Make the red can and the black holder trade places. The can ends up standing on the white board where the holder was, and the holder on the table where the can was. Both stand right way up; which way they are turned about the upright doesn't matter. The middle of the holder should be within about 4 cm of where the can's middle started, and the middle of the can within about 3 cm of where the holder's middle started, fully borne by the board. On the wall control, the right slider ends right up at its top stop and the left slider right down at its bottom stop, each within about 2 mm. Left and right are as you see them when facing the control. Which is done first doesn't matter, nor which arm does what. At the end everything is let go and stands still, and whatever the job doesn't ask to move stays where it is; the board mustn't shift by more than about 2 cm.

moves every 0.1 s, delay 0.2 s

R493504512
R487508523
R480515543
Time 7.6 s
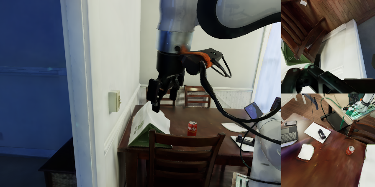C513 R514538365499596527433519428087e631487319

R475519560
R478523573
R481525579
R489523578500500499500
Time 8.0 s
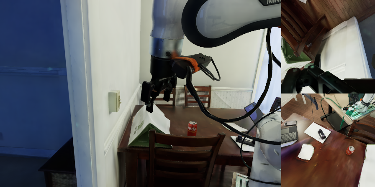C513 R510542375498596527432519429087e626484321

R495521575501501500500
R502518568501509501500
R507516563502516501500
R513514561503521502500
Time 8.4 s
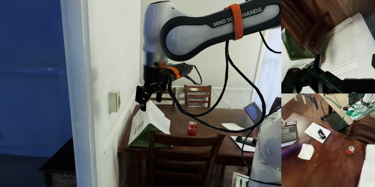C513 R507550397499597526430518431087e616478326

R515513561504525502500
R520512562504527503500
R523512563504528503500
R528512564503528503500
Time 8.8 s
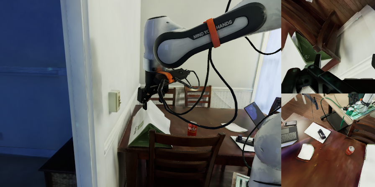C513 R511555414504596527418518446087e608476330

R531512565503528503500
R534511566503528503500
R536510567503529503500
R538510567503529503500
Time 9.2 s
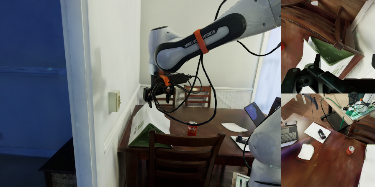C513 R521559432509596527406517471087e603475334

R538511568503528502500
R538511568503528502500
R538512569503528502500
R538513569503528503500
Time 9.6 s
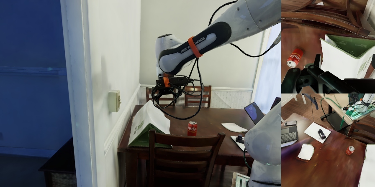C513 R534563449514596525401514500087e598473341

R538515569503529503500
R537518568503529502500
R536520567503529502500
R535524566503528502500
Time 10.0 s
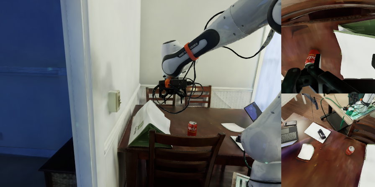C513 R547568467518596522405511528087e593473352

R535526566503528502500
R535529565503528502500
R535531565503528502500
R534534564503528502500
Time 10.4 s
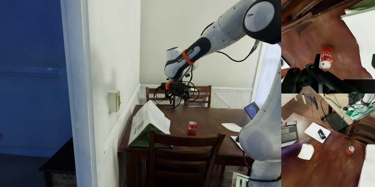C513 R558575483521596518416509553087e590475367

R534537563503528502500
R533540562503529502500
R533543562503529501500
R532546561503529501500
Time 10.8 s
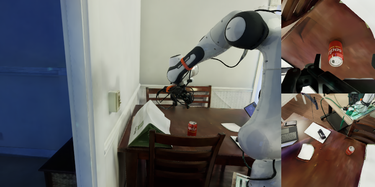C513 R569585499523596513434506575087e589480383

R531548560503528502500
R529550557503528502500
R527552555503528503500
R523547550502525503500
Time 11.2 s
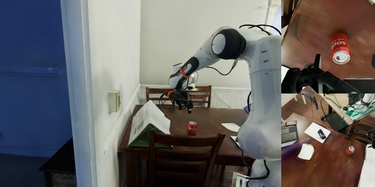C513 R580599513526596508457504590087e588489399

R519542545502522503500
R511527533502515502500
R505514521501510502500
R500503512500506501500
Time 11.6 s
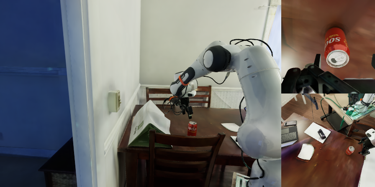C513 R588613525525597505479501598087e588501412

R499497507500504501500
R499496503499503501500
R500497501499503501500
hold
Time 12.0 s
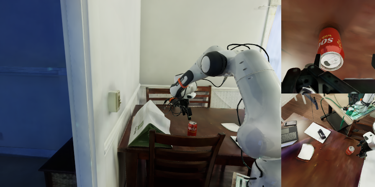C513 R588615529525597505483499599087e587505415

hold
R501502500
R501502500
hold
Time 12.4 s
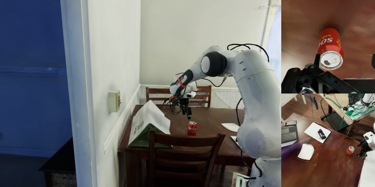C513 R588615529524597504485500599087e587506416

hold
hold
hold
R510500493
